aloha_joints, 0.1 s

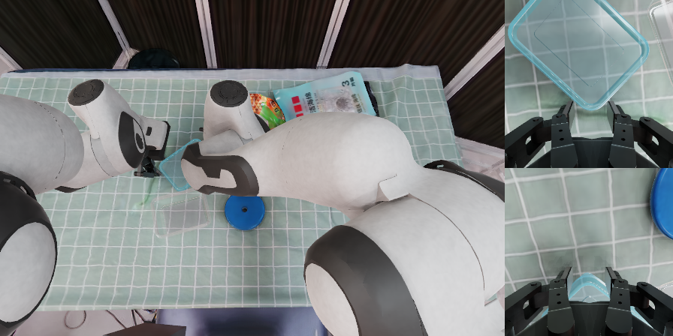R joints 14 36 18 -113 -6 150 82, 522 98 28, -2 14 -99, -100 5 3, 40. L joints -3 21 5 -135 -23 153 69, 499 262 31, -2 -14 -99, -100 2 1, 40. Camera 192 -10 842, 37 1 -93, 8 -100 2
[-0.052, 0.367, 0.087, -2.356, -0.394, 2.668, 1.198, 0.47, 0.250, 0.631, 0.312, -1.966, -0.100, 2.625, 1.426, 0.47]

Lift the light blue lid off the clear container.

[-0.028, 0.405, 0.061, -2.332, -0.430, 2.690, 1.244, 0.47, 0.265, 0.657, 0.305, -1.954, -0.115, 2.664, 1.423, 0.47]
